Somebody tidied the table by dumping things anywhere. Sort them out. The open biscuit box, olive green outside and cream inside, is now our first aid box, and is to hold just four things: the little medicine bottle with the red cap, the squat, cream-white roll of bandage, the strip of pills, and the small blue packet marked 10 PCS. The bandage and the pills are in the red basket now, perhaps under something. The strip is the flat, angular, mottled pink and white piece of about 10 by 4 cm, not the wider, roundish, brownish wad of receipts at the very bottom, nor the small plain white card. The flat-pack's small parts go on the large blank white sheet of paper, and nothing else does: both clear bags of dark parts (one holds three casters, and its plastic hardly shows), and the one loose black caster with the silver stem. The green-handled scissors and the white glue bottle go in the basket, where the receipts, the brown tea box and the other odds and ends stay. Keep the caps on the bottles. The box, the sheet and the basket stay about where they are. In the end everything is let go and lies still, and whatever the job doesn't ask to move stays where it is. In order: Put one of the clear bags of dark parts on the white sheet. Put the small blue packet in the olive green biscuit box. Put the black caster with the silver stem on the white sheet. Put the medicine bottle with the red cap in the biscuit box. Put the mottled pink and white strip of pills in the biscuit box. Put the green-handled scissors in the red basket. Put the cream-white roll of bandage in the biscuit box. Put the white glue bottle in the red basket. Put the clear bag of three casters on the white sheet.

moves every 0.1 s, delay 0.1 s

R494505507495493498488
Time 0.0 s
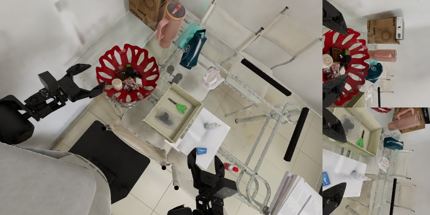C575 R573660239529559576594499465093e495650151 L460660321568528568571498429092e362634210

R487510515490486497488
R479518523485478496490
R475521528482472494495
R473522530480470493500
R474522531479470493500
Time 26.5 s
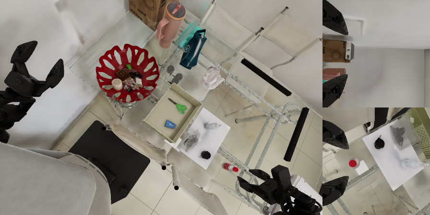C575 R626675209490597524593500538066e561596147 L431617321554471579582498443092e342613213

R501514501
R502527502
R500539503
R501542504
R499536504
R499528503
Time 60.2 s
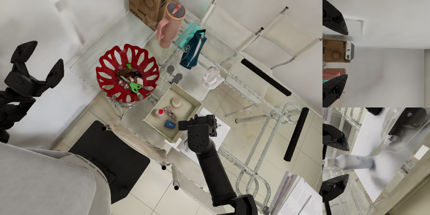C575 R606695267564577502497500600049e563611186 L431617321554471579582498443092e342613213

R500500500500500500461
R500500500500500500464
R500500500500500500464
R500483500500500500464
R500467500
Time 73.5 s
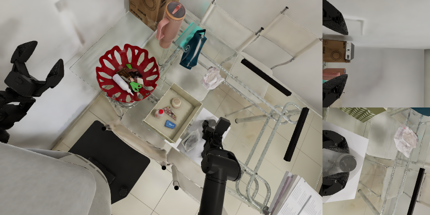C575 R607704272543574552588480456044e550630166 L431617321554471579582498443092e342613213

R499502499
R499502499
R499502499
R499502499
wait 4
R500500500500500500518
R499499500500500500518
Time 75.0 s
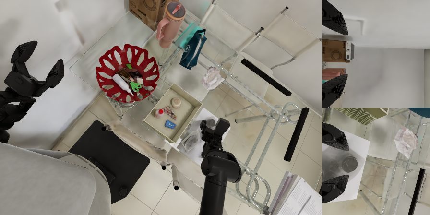C575 R605701271542575552588481456060e550628163 L431617321554471579582498443092e342613213

R490438478
R498437467
R504442459e501473461
R510452451e497471459
R511455451
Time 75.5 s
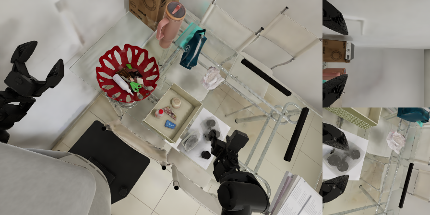C575 R603673255542574552588481456060e552617147 L431617321554471579582498443092e342613213

R510467459
R507477471
R502490486
R501496496
hold
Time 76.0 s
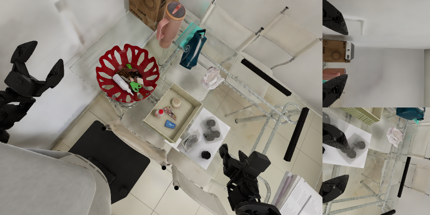C575 R607661240543574552587481456060e549609134 L431617321554471579582498443092e342613213

hold
hold
hold
hold
hold
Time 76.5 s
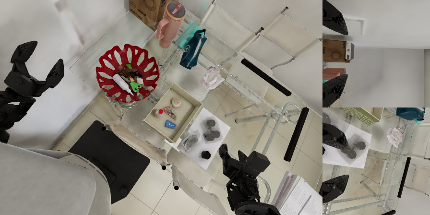C575 R606661240543574552588481456060e549609134 L431617321554471579582498443092e342613213

hold
hold
hold
hold
hold
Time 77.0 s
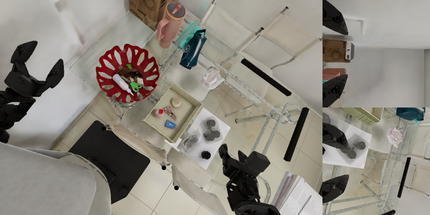C575 R606661240543574552588481456060e549609134 L431617321554471579582498443092e342613213

hold
hold
hold
hold
hold
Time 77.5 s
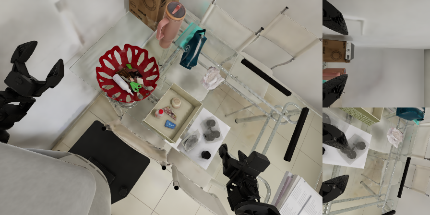C575 R606661240543574552588481456060e549609134 L431617321554471579582498443092e342613213

done
